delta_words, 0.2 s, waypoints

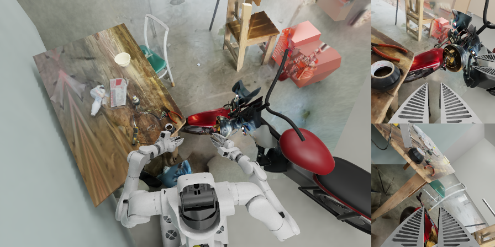R 157 1303 613, -55 36 75, 34 -73 59, 29. L -65 1286 590, 53 64 56, 83 -26 -50, 24. Camera 1358, -2 88 48, 100 2 0

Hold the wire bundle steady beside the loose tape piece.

R left 17 down 21 away 23 tipaway 4 ccw 9 tipright 9 open 1 L right 29 down 15 away 34 tipnear 3 cw 7 tipright 1 close 1
